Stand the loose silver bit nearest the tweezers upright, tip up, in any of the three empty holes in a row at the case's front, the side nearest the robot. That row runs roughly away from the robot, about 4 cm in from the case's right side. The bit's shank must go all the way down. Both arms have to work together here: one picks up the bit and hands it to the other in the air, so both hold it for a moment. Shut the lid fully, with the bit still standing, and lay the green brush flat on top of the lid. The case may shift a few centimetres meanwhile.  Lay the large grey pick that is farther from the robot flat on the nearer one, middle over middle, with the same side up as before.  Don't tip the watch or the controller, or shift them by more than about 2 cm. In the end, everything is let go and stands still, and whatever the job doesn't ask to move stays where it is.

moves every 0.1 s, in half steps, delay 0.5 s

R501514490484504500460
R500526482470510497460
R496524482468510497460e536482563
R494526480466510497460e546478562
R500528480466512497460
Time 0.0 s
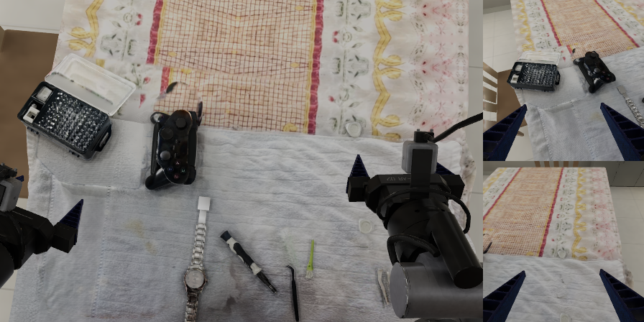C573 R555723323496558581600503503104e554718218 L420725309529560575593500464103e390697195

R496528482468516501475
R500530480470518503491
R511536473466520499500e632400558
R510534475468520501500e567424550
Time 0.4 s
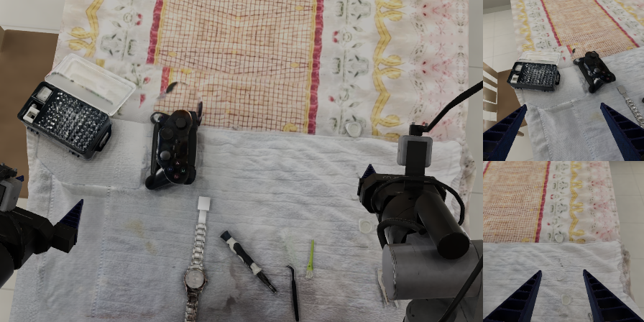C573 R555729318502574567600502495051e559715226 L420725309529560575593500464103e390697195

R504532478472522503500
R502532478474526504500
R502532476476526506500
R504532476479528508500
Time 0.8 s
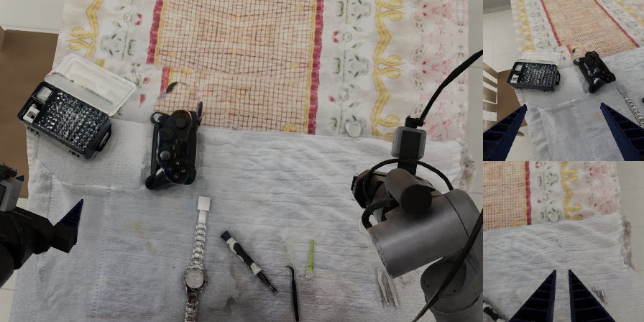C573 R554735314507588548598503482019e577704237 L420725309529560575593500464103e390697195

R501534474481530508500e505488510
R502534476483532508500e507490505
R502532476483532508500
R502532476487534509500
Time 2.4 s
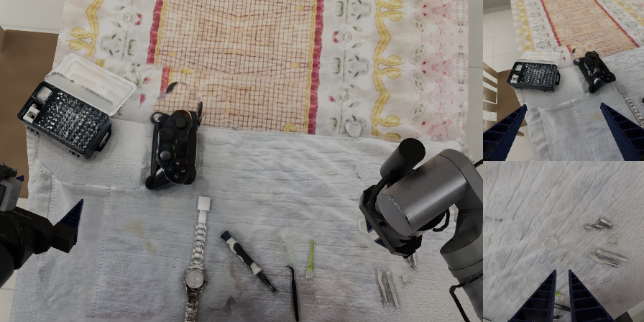C573 R554760295501600501552500415019e587694242 L420725309529560575593500464103e390697195

R497510492500510502500e516482500
R503508494500510500500
R499506494498506500500
R500504496498526500500
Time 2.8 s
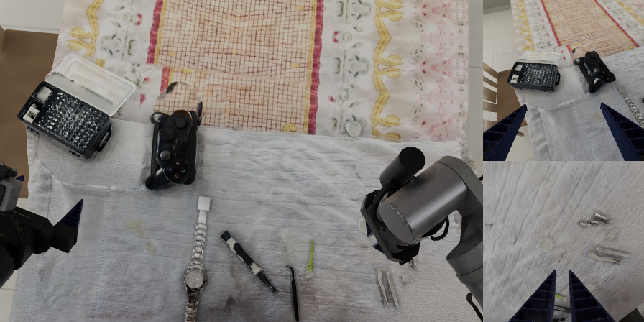C573 R554762294501600500545500411019e591691241 L420725309529560575593500464103e390697195

R500502498500548500500
R500500498500554500500e507500489
R498500498500554502500e507498491
R500500500500528500500
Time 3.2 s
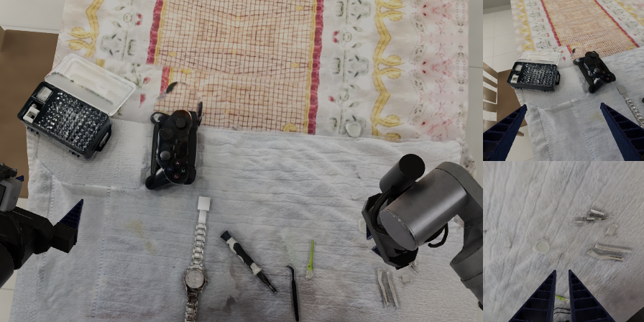C573 R554763292500600500537500407019e592690240 L420725309529560575593500464103e390697195

hold
hold
hold
R500518502
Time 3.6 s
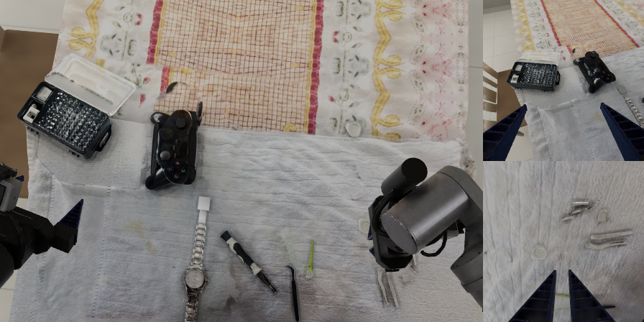C573 R554764292500600500504500400019e592691239 L420725309529560575593500464103e390697195

R500532504
R502536498
R502530498500498500500
R502524498
R502520496
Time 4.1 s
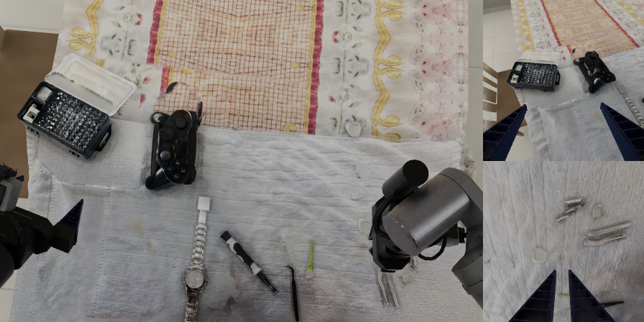C573 R554764292500600500497500400019e593691238 L420725309529560575593500464103e390697195

R502516496
R500516496
R500516498
R502516498
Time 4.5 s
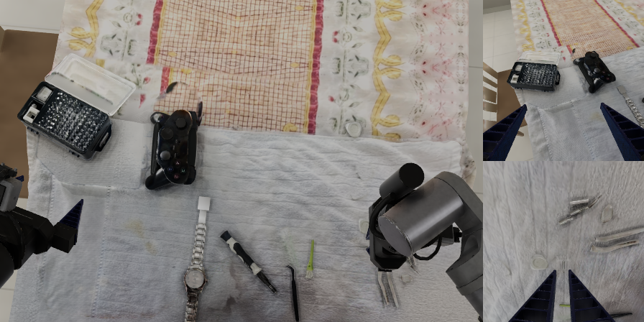C573 R554770293500600501498501400019e591693238 L420725309529560575593500464103e390697195

R502514498
R502510496
R500506496
R502504498
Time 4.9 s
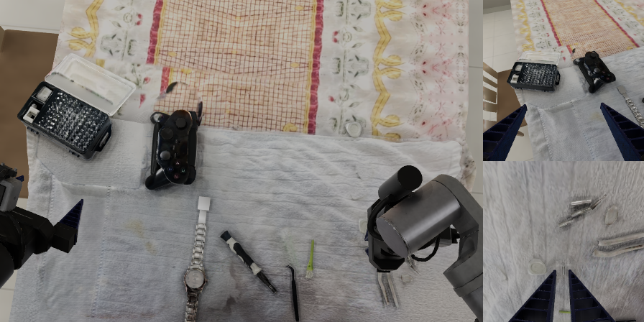C573 R554773293500600501498501400019e591694237 L420725309529560575593500464103e390697195

R502504498
R502504498
R502504498
R502504498
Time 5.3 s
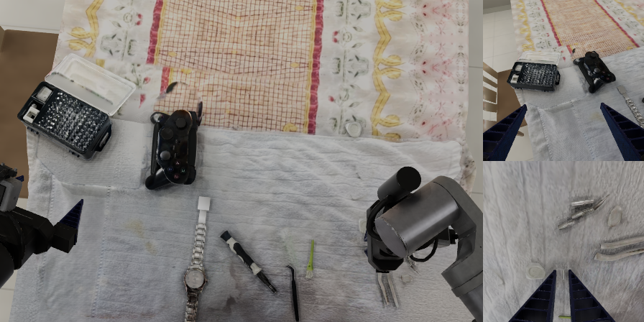C573 R554775293500600501498501400019e590694237 L420725309529560575593500464103e390697195

R502504498
R502504498
R502504498
R502504498
R502504498
R502504498
R502504498
R502504498498500500481
R502504498498500500481
R502502500500500500492
R500500498
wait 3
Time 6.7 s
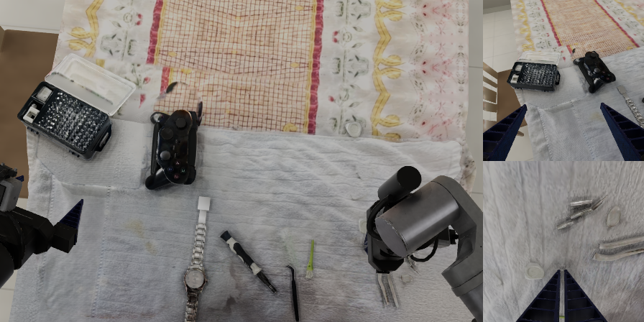C573 R554775293500600500498500400005e590694237 L420725309529560575593500464103e390697195

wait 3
R496488500500500502497 L510500499500504500466
R490476501500500504497 L520500498500508500466
R488472505501500506497 L524500498500510500479
R489472507501500508497 L524500500500512500500
R491470509503500508497 L526500499500512500500
R489470507503500506497 L524500500500510500500
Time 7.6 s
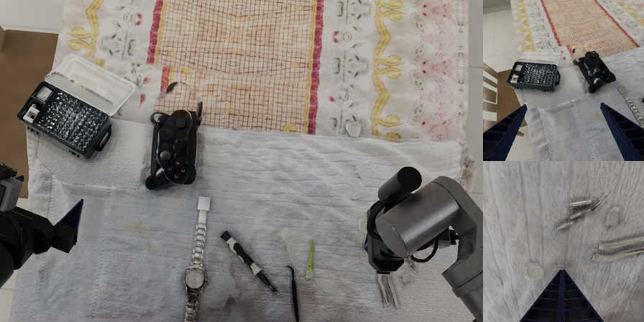C573 R554774292500600500498500400003e590694237 L420725308529560575593500464097e390697195

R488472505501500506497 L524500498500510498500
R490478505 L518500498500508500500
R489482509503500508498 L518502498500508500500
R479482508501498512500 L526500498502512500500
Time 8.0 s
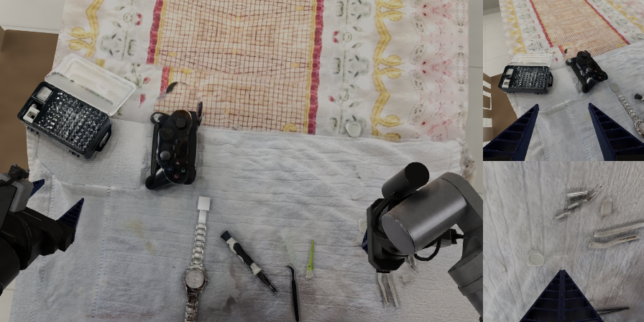C573 R552769292495600499498499400003e592693237 L425725308534560572590500457070e389696196

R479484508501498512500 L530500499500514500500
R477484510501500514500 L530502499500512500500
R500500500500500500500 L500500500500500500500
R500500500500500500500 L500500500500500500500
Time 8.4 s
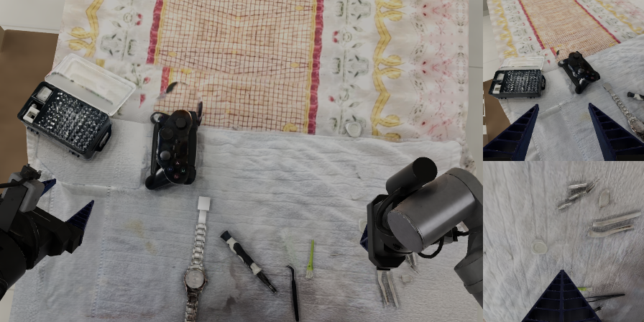C573 R550764293491600500498500400000e592692238 L429725308539560570587500451070e387696198

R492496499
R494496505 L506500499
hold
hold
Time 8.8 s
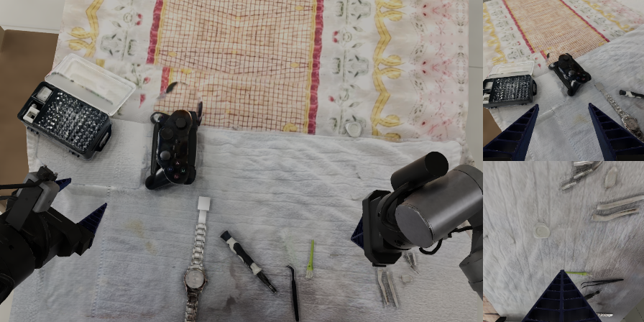C573 R546761294483599500499500400000e593691238 L434725307544559567583500445070e386696200

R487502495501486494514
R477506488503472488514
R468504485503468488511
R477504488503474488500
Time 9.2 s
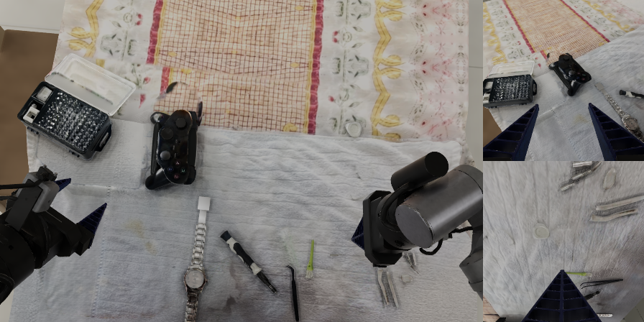C573 R546761294483599500499500400000e592691238 L434725307544559567583500445070e386696200

R481502492503478490500
R487502493502488496500
R491502495502490496500e504484516
R491502495501488494500e502482520
R489500495501486494500
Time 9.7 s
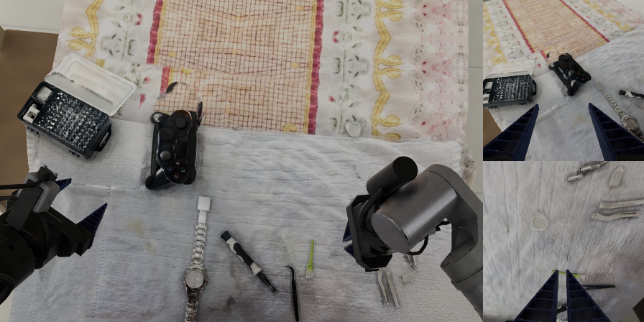C573 R542762292490600499516501401013e590692241 L434725307545559567583500444070e386696200

R489502495501488494500
R489502495501488494500
R492500497500490496500
R496500498500452498500e500478522
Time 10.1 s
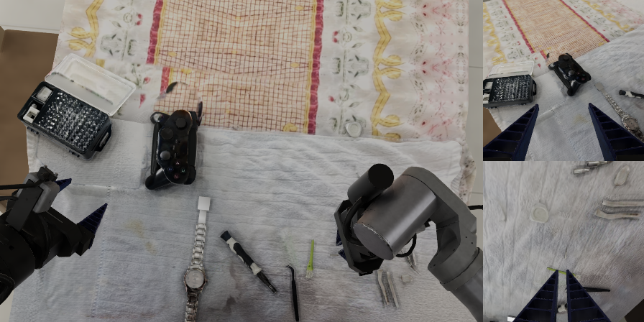C573 R539763290495600500525501403013e589691243 L434725307545559567583500444070e386696200

R500500500500416498500e503470528
R504500504502406498500
R502500502502406500500
R504500502502408498500
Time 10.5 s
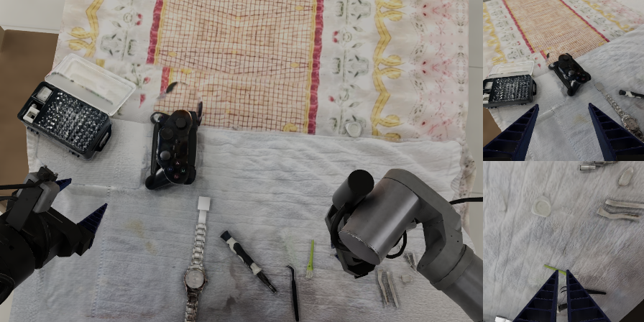C573 R538763289499600500533501406013e588690246 L434725307545559567583500444070e386696200

R504500502500408498500
R502500502500408498500
R504500504502408498500
R502500502502406500500
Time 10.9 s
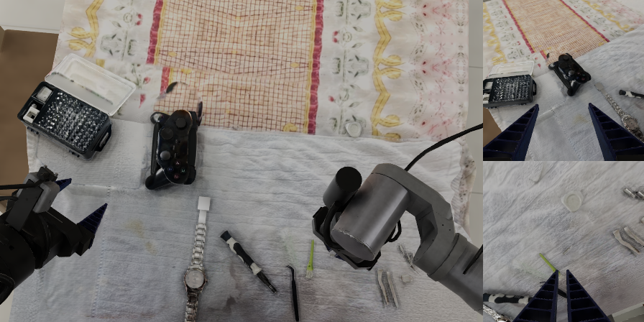C573 R537763289499600500581501441013e588686251 L434725307545559567583500444070e386696200

R500500500500406500500
R500500500500406498500
R500500502502406498500e498494504
R502500502502406500500e502496500
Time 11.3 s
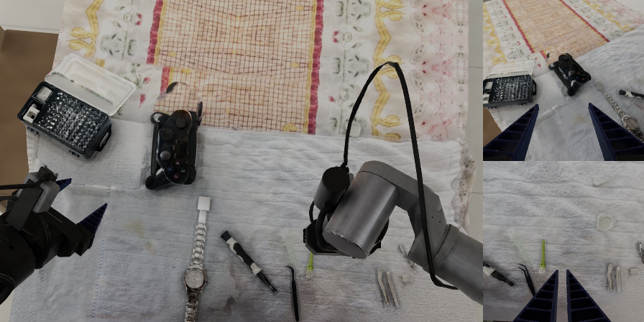C573 R537763289499600500600501508013e587682255 L434725307545559567583500444070e386696200

R500500496500408500500
R502500498500406498500
R500498502502406498500
R502498502502448500500
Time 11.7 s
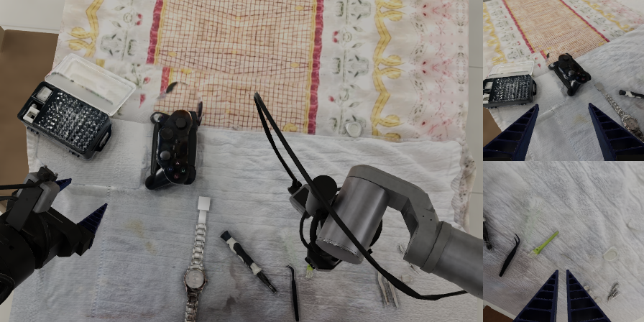C573 R537763289499600500570500572013e587678257 L434725307545559567583500444070e386696200

R502500500500488500500
hold
hold
hold
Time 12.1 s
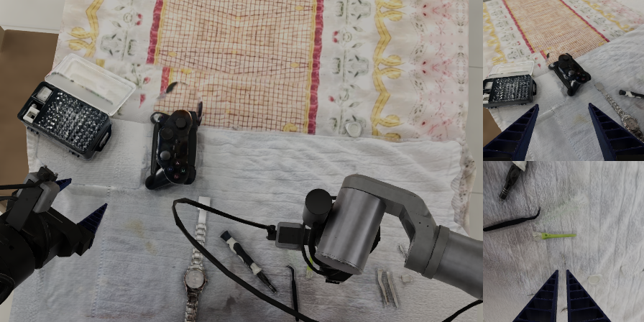C573 R537763289500600500505500600013e587676258 L434725307545559567583500444070e386696200

R502520502
R502534500
R504538496
R502532496
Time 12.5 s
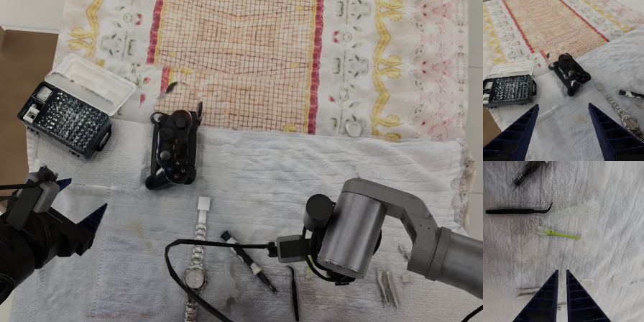C573 R537763289499600500491500600013e588675258 L434725307545559567583500444070e386696200

R502522498
R502518498
R502516500
R502516498
R502516498
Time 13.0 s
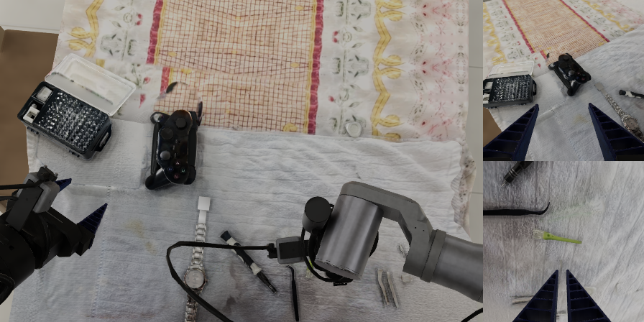C573 R537769289499600500491500600013e587677258 L434725307545559567583500444070e386696200

R502514498
R502514498
R502512498
R502508498
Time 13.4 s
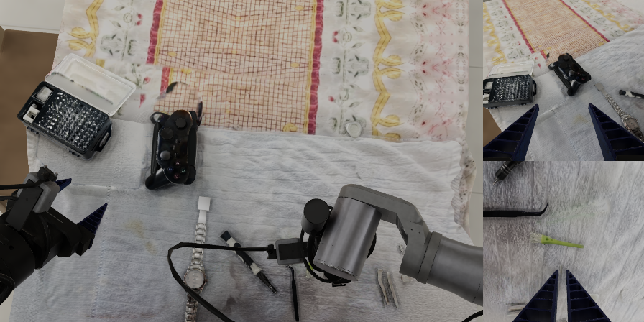C573 R537772289499600500491500600013e586679257 L434725307545559567583500444070e386696200

R502504498
R502504498
R502504498
R502504498
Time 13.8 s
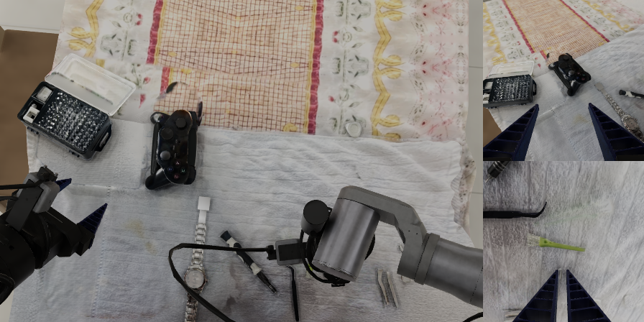C573 R537775289499600500491500600013e586680257 L434725307545559567583500444070e386696200

R502504498
R502504498
R502504498
R502504498
R502504498
R502504498
R502504498
R502504498
R502506496
R503506494
R503506494
R503506494
R503506494
R503506494
R503506494
R503506494
R503506494
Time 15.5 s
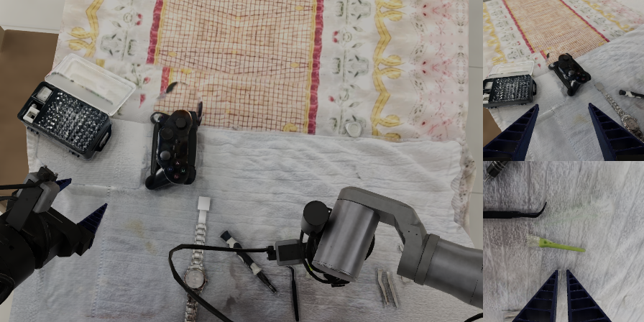C573 R537775289499600501491499600014e586680257 L434725307545559567583500444070e386696200

R503506494
R503506494
R503506494
R503506494
R503506494
R503506494
R501504494
R500502496
R500504496500500500486
R500504496500500500486
R500504498500500500495
R502504498
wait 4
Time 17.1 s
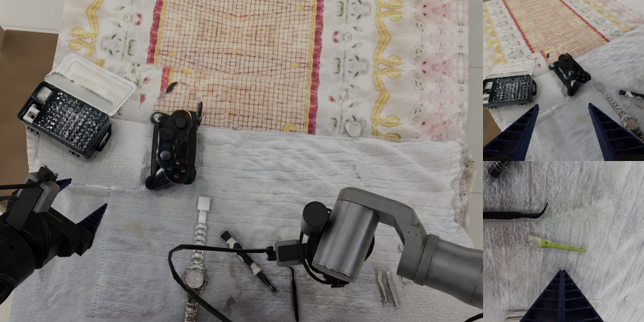C573 R537775289499600500491499600003e586680257 L434725307545559567583500444070e386696200

hold
hold
hold
hold
hold
hold
hold
hold
hold
hold
hold
R502504498500500500507
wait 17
R500500498
R500496500
R500494500
R500492502
R500494502
R500496502
hold
hold
R500486502
R500474502
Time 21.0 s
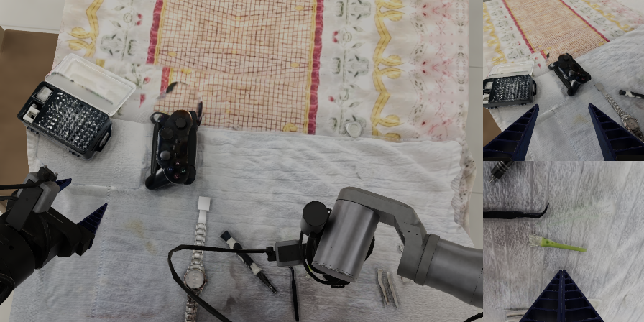C573 R537774289499600500491500600003e586680257 L434725307545559567583500444070e386696200

R498470502
R498470502
R498470502
R500472502
R500484500500546500500
R500494502500594500500
